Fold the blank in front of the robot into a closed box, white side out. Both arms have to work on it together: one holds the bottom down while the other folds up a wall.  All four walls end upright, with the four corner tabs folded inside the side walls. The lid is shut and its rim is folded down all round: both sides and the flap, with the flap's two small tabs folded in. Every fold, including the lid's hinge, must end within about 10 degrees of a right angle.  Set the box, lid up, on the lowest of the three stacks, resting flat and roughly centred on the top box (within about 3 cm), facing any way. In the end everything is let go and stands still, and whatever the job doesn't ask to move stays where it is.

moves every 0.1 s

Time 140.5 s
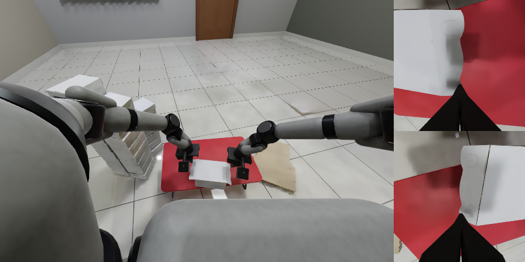C545 R545647336481598503403481512000e598537292 L498648343519598497403519512000e446541301

R494511502 L508511500
R491510501 L510509500
R491506503 L509506500
R492504502 L508504501
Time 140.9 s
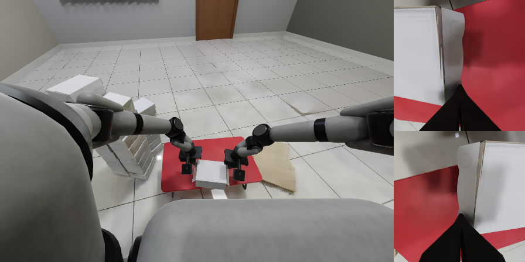C545 R542651336481598502403481512000e596541293 L502652342520598497403520512000e448544301

R493502502 L506502501
R494501502 L505501502
R496500502 L503500502
R498500501
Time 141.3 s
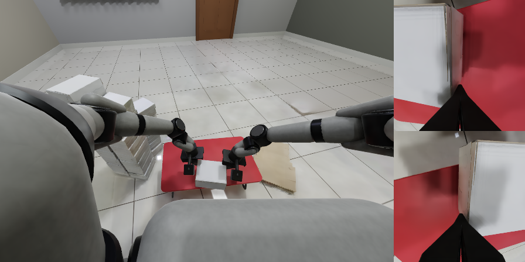C545 R540652336481598502403481511000e595542294 L503653342520598497403520513000e449545302

hold
hold
R505496501 L494496502
R510493500 L489493502
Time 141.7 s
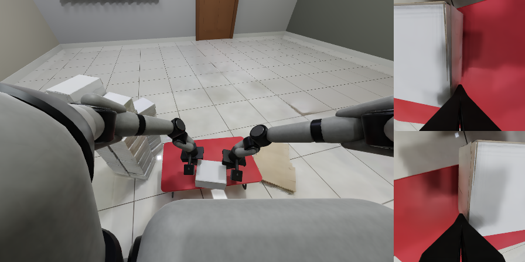C545 R541652336481598503403481512000e596541294 L503653342519598498403519512000e449545302

R513491499 L485491502
R513491499 L485491503
R507489500 L487492498501498496500
R504488499498500500500 L488493493502497491500
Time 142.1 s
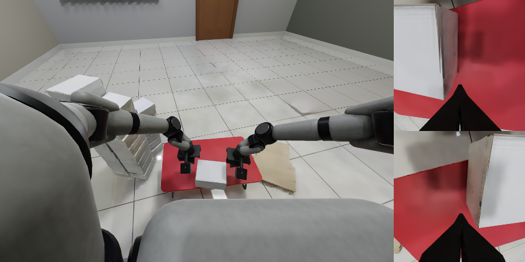C545 R545649337482598503403481513000e597539293 L500649343524597499404524511000e446543300

R504486500 L483493494503495490500
R503489501 L482497494501496494500
R504489501499500499540 L485496493501497493540
R504487500498500499540 L488496491502497491540
